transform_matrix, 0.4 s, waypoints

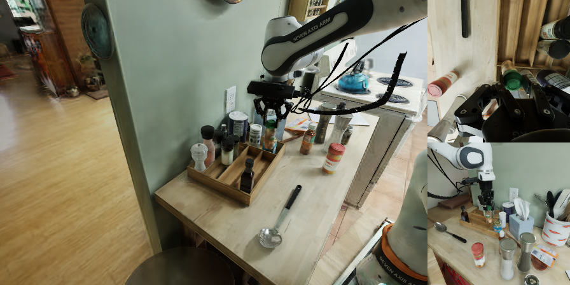R 497 -67 188, -5 -4 -100, 92 39 -6, 43. Camera 40 527 592, 67 -48 -56, -58 -81 0
matrix: -0.396 0.917 -0.049 0.497 0.918 0.394 -0.043 -0.067 -0.020 -0.062 -0.998 0.188; gripper: 0.043

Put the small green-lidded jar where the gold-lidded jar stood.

matrix: -0.398 0.917 0.000 0.355 0.917 0.398 -0.003 -0.127 -0.003 -0.001 -1.000 0.160; gripper: 0.003
